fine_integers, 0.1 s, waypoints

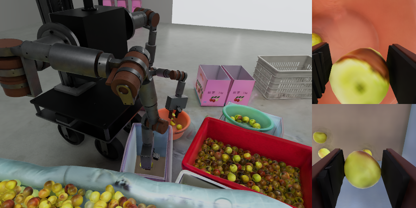R 449 -192 180, 0 0 -100, 35 -94 -1, 34. L 413 243 158, -8 -28 -96, -51 -81 28, 45. Base. Camera 742 -723 952, -35 75 -56, 90 43 0
44903,-19198,17974,-30875,-5508,64,3398,41336,24311,15845,27436,-7716,-90,4467,0,0,0

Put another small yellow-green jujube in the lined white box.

44916,-19235,16328,-30837,-6039,-351,2782,39962,23870,14787,27483,-7970,330,3935,-8,9,7
